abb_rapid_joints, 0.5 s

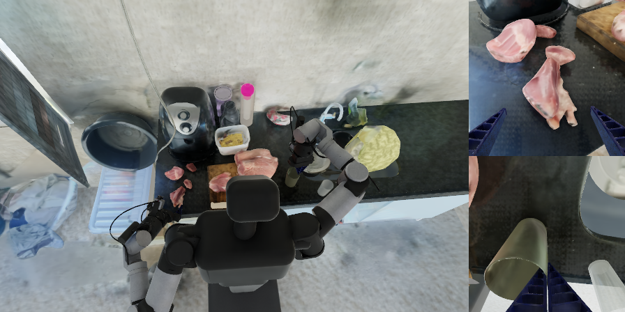R joints -81 -75 64 -87 -102 100 -67, 356 -316 93, -16 1 -99, 17 -98 -4, 3. L joints 47 29 32 -135 95 45 146, 257 326 40, 80 -36 -48, -41 -91 -1, 103. Camera -192 38 1222, 51 -3 -86, -6 -100 -1
T_ROB_R: MoveAbsJ [-81.2,-74.7,63.7,-86.7,-101.6,99.7,-66.6], vmax, fine, tool0;
T_ROB_R: g_MoveTo 3.5;
T_ROB_L: MoveAbsJ [47.2,28.5,31.9,-135.3,95.2,45.3,146.1], vmax, fine, tool0;
T_ROB_L: g_MoveTo 103.4;

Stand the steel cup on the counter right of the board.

T_ROB_R: MoveAbsJ [-84.5,-75.6,68.7,-86.6,-103.8,97.5,-67.2], vmax, fine, tool0;
T_ROB_R: g_MoveTo 28.4;
T_ROB_L: MoveAbsJ [39.8,30.3,24.2,-132.1,86.1,42.6,140.8], vmax, fine, tool0;
T_ROB_L: g_MoveTo 63.2;
